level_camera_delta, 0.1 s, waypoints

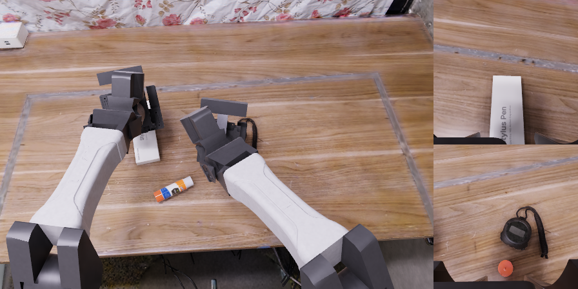R 11 686 356, 10 71 70, 99 0 -15, 49. L -196 688 438, -16 72 68, 97 -1 24, 73. Camera 760, 0 88 48, 100 0 0

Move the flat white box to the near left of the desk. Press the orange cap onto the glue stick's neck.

R500520510499500499501 L500530515496500500500
